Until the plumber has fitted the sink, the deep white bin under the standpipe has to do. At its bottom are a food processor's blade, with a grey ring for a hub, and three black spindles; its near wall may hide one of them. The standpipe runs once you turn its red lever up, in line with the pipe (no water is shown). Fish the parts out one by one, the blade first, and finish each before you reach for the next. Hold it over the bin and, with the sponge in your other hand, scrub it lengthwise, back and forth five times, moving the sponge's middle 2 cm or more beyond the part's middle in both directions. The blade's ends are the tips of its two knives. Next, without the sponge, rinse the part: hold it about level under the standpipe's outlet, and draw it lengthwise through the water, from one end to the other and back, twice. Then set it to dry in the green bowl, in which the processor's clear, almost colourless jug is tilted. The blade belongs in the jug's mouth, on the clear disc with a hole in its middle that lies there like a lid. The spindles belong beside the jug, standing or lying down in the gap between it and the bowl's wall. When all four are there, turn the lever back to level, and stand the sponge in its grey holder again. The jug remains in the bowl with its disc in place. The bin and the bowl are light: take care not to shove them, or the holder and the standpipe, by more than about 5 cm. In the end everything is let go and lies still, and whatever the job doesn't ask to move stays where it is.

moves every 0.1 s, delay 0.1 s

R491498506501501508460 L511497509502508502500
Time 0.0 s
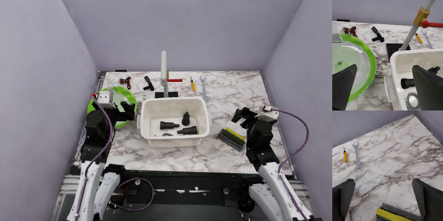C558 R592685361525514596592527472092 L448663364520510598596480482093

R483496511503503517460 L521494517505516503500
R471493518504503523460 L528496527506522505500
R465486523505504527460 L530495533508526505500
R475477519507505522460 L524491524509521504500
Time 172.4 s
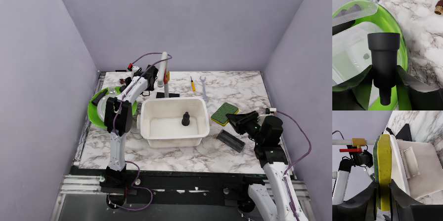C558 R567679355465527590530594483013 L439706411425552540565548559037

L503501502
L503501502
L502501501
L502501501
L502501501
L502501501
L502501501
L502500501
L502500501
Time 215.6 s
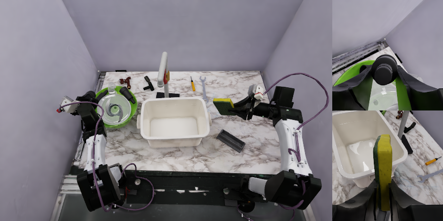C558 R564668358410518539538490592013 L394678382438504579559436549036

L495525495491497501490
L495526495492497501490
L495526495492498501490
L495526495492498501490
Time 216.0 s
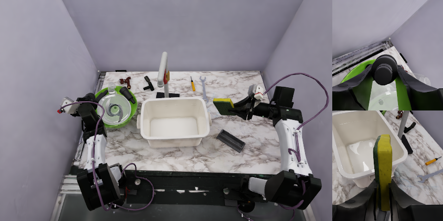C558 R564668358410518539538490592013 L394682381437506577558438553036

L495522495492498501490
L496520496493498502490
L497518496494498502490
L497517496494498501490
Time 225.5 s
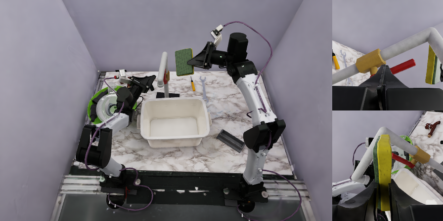C558 R520639402410511542533580550013 L480666407545478587527411464000

R490479508505506503490 L511478505504501497500
R488478507507505503490 L512478506504501497500
R487480505507504502490 L511481507503501497500
R488481505506504502490 L509483507503501497500
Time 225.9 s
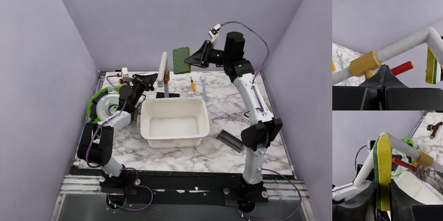C558 R518638402410510543533580550013 L483665408546477586526411462000

R489482507507504502490 L508482507503500497500
R490483506506504502490 L509482506503500498500
R493484505505504502490 L508481504503500498500
R495484504505504502490 L505482503503501498500
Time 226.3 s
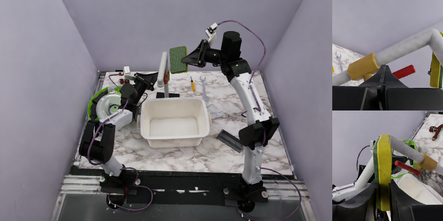C558 R515638403410509542532580551013 L485664409545477586526411462000

R498484504505504502490 L503484502503500498500
R498484503505504502490 L502486502
R498484503505504502490 L502486502
R498484503505504502490 L503485501
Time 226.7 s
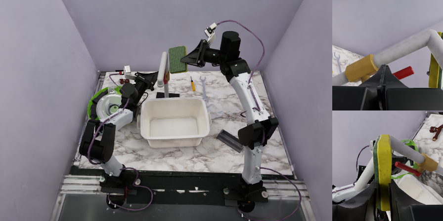C558 R514638403410509543532580551013 L485663410545476586525411462000

R498485503505504502490 L503487501
R499487502504503502490 L502492500
R500492502503502501490 L501497500
R501495501
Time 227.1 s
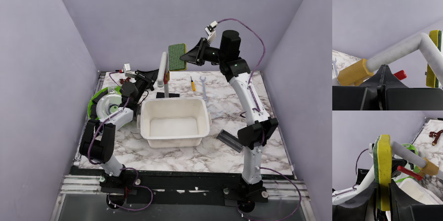C558 R514635404411507545533579552013 L486660410545473585524412459000

R501496500
hold
hold
hold
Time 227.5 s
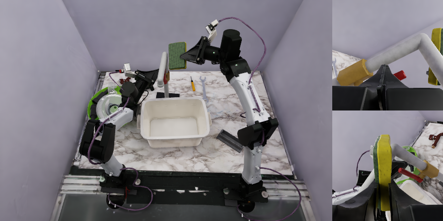C558 R514633404412506546533578553013 L486660410545473585524412459000

hold
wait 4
R495501500 L505500498
R490501500 L511499496500498499500
R491502500 L517499496498497498500
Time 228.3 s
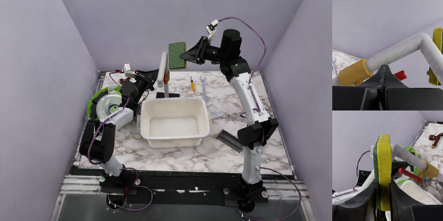C558 R514633404412505546533578554013 L487660410545474585524412460000

R492504499 L519498497496495496500
R497505500 L520496498494494494500
R499505501 L525494496494494493500
R500505501 L531497494494496491500
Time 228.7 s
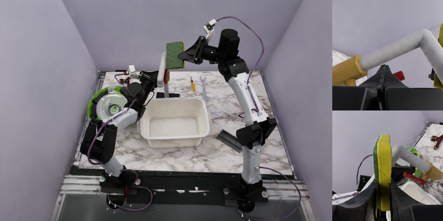C558 R512632404411505546532577555013 L492660410539475589523409465000

R500505501 L533499492495496489500
R500505501 L530510493495497488500
R499505501 L528521494494497488500
R499504501 L524527496494498490500
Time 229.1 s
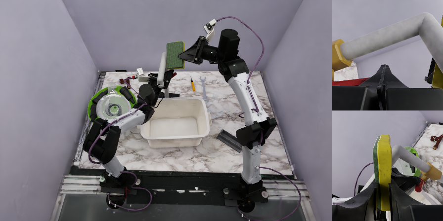C558 R512633404411505546533577554013 L502660407533477592516406471000

R499504500 L519528496495498492500
R499502500 L514528497496499494500
L511527497496499497500
L510527496496500499500
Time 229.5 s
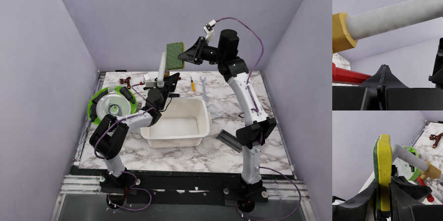C558 R512634404412506546533578553013 L508664406529477593507404474000

L509527496496500501500
L509527496496501502500
L509529496495501503500
L509529497495502503500
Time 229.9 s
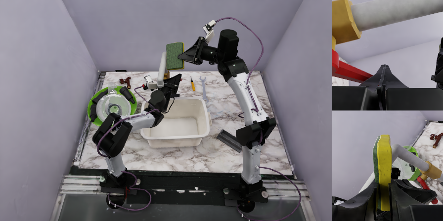C558 R511634404411506546533578553013 L510666406527477593505403474000

L510530497495502503500
L509529497495502503500
L507527497495501504500
L504524498496501504500
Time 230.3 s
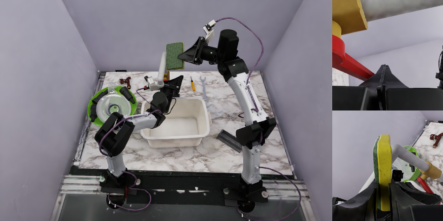C558 R511634404411506546533578553013 L513669405528478593504403476000

L502522498496501504500
L501521499496501504500
L501521499496501504500
L501521499497501504500
L501519499497501504500
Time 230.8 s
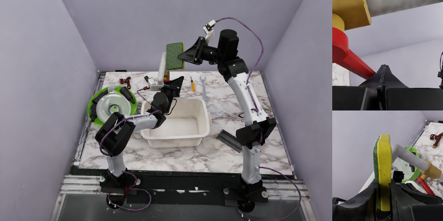C558 R511634404411506546533578553013 L513671405528479594504403477000

L500513500498500503500
L499505500
L499505500
L499505500
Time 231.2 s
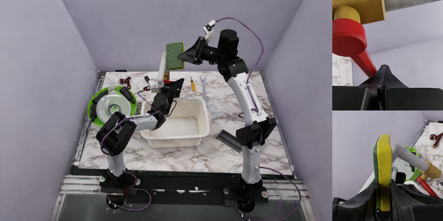C558 R511634404411506546533578553013 L513673405529480594505403478000

L500504501
L500504501
L500504501
L500504501
L500504501
L500504501
L500504501
L500504501
L500504501
R514506496500498497490 L500504501
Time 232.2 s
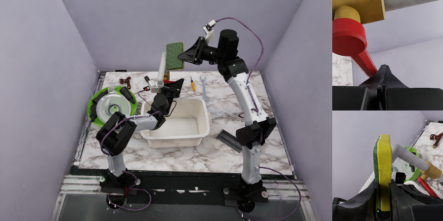C558 R511634404411506546533578553013 L513673404529480594505403477000

R527511491501497494490 L500504501
R532513490501497493490 L500504501
R538515483502498490490 L500504501
R540510476505498487490 L500504501
R538510468507497485490 L500504501
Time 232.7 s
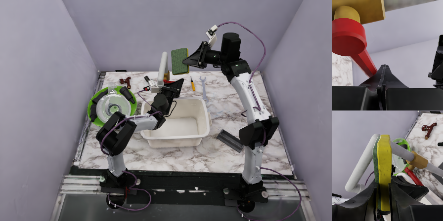C558 R518643405412515545538578549013 L513673404529480594505403477000

R531505469507497487490 L500504501
R531512470506497486490 L500504501
R532518471505497484490 L500504501
R536525470504497482490 L500504501
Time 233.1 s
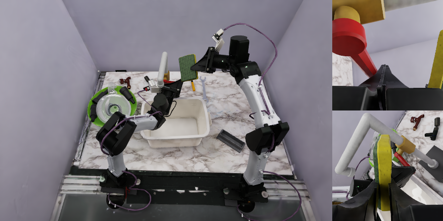C558 R527647397414525544548570553013 L513673404529480594505403477000

R539527469503497481490 L499500499
R541527468504497481490 L498497497498499502500
R540526468504497481490 L497494495497499502500
R540527468504497480490 L498490488
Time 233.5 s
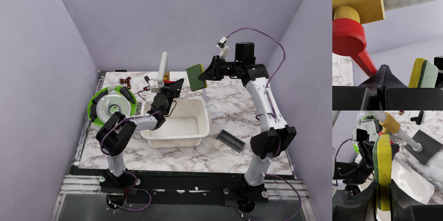C558 R537657391419539543558560555013 L513673404529481594507403478000

R539527468503496480490 L500487481499499500500
R538527469503496480490 L501483476501499498500
R539528469502496480490 L506484474502500496540
R540529468502496480490 L510483473503500494540
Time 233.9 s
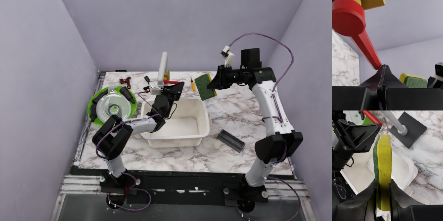C558 R546664385425551542565550557013 L514675400530487595512402482003

R539527469502495481490 L511482474504500493540
R540527469502495480490 L505472482506500490522
R539526470502494480490 L499464490508499488518
R537526471501494481490 L494460496509498488510
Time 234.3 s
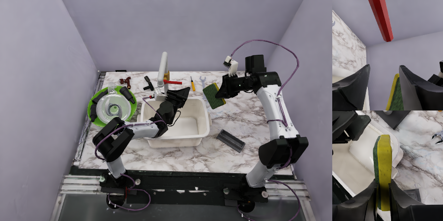C558 R556673378434563540572537559013 L519681393532493594517402486054

R537527471500494481490 L493460497509499488500
R537529471499494481490 L494460497509499487500
R535527473499494482490 L495460496509500487500
R533529472499493481490 L495460496509500487500
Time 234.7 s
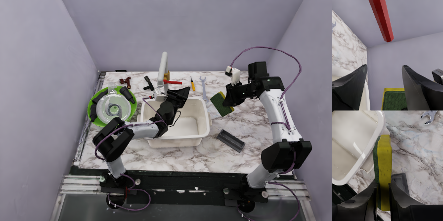C558 R565681372444574537574525562013 L519681393531492595518403486059

R532531472498492481490 L495462496508500488500
R528528473498493483490 L496467497507500489500
R526530474497493483490 L498477498505500492500
R526532473497492483490 L500488500503500495500
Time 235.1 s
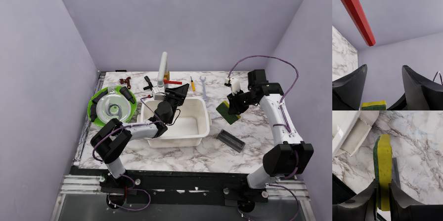C558 R572691366455583532574514566013 L517673392529485594510402481059

R522529476497493485490 L502495501
R520528477497492485490 L502498501
R517525480498492486490 L503500501
R516524480498492487490 L503501501
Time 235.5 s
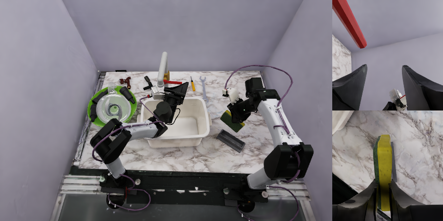C558 R579702360467591524571507570013 L517670392529481594506403479059

R512519482499493490490 L502502501
R508515484499494492490 L502504501
R506512486499494494490 L502505501
R505510486499495495490 L502505501
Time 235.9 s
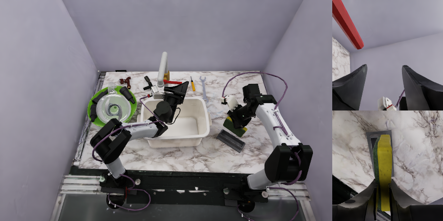C558 R581708356474594521569503573013 L517670392528481594506403478059

R504509487498495496490 L502505501
R503507486498496496490 L502506501
R502506487498496496490 L502506501
R502507486498496497490 L502506501
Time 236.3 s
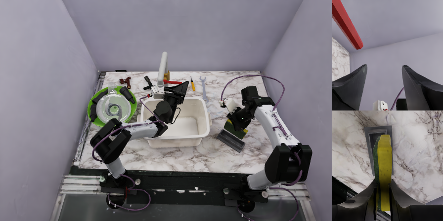C558 R582711354477595519567501574013 L517669392528481594506403478059

R502507486498496497490 L501505500
R502505487498497498490 L501503500
R501502489499497498490 L501502500
R501500490499497499490
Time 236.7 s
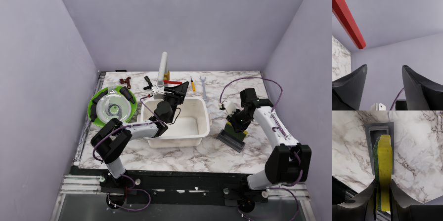C558 R583713353479596518566501575013 L517670393529481594506402479059

R500500490499497499490
R500500490498497500490
R500500490
R500500491
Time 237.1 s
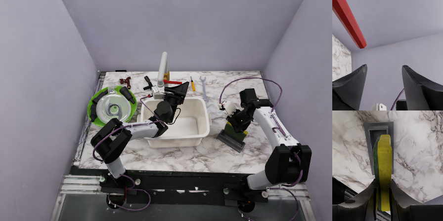C558 R583713353479596518565500576013 L517671392529482594507402479059

R500500491
R500501493
R500501495
R499501497
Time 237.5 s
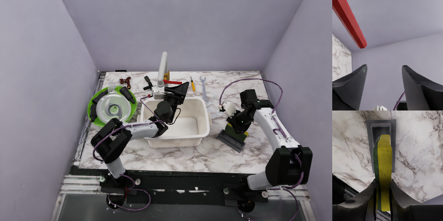C558 R583713351479596517564500577013 L518671392529482594507402479059

hold
hold
hold
hold
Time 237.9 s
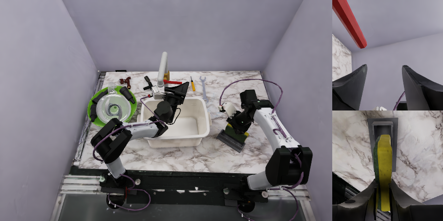C558 R583713350479597516564501577013 L518671392529482594507402479059

R498506501500502501490
R497511501500504501490
R498516502501503501490
R498518507503503501490
R498518509504502501490
R498517511504502501490
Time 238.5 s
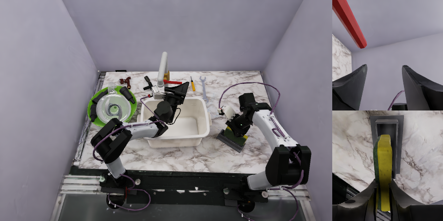C558 R583718348479597514564503577013 L518671393529482594507402479059

R498515510504502501490
R498510510503502501490
R498509509502502501490
R498509508
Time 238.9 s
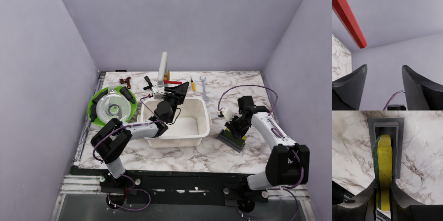C558 R583722349479596515564502577013 L518671393529482594507402479059

R498512506
R499512504
R499512503499502500490
R499511504
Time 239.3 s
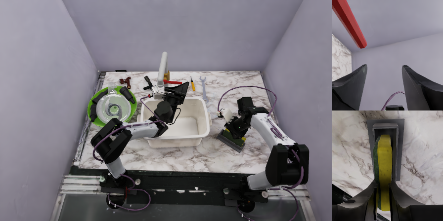C558 R583724349479596516564502577013 L518671393529482594507402479059

R499509504
R499507503
R499505504
R499505504
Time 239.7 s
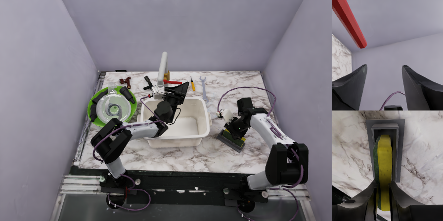C558 R583725349479596515564502577013 L518671393529482594507402479059

R499505504
R499505504
R499504503
R499503502
R500501502
hold
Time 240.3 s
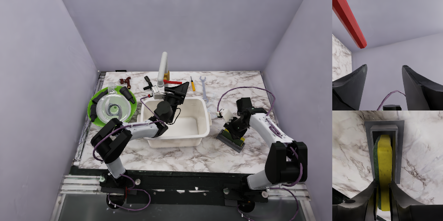C558 R582726350479596515565502576013 L518671393529482594507402479059

hold
R501500498499500500533
R501500496498500500533
R501490493497500500529
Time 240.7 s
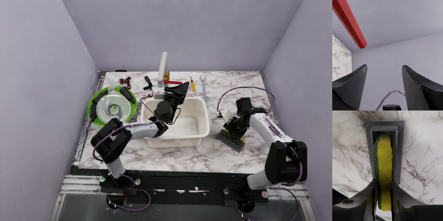C558 R582726350479596515565503576030 L518671393529482594507402479059

R501480490495500500500
R501465492496500500500
R501451498
R500442504503500500500
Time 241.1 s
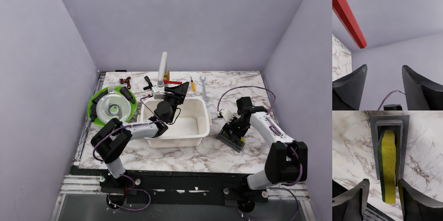C558 R582723348479597512565505575045 L518671393529482594507402479059

R500441503504500500500
R500456497
R501470494
R501483491
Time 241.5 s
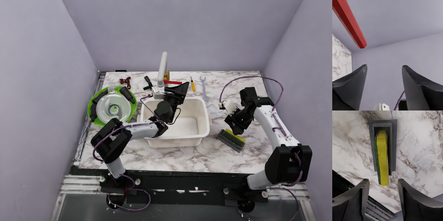C558 R582710352478596516566503575045 L518671393529482594507402479059

R501487493
R501486496
R501486498
R501487499
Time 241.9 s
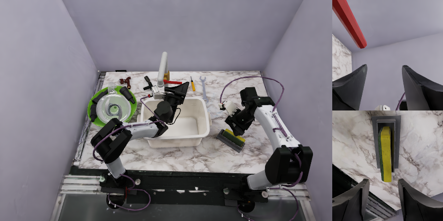C558 R582709350478597513566504575045 L518671393529482594507402479059

R501490500
R501495500
hold
hold
